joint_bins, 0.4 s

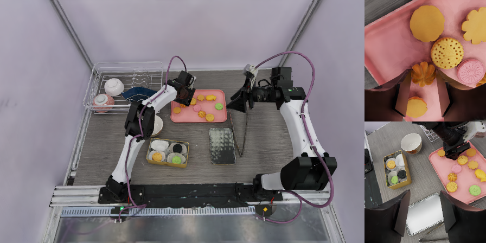R joints -2 79 78 -50 -62 -33, 306 -176 283, 33 88 -36, 88 -42 -22, 50. L joints -31 142 121 -39 -3 -5, 494 16 20, 46 -22 -86, -43 -90 0, 43. Camera -169 15 944, 50 1 -86, -1 -100 -2

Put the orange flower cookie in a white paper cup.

128 128 128 128 128 128 141 128 107 124 130 129 128 89
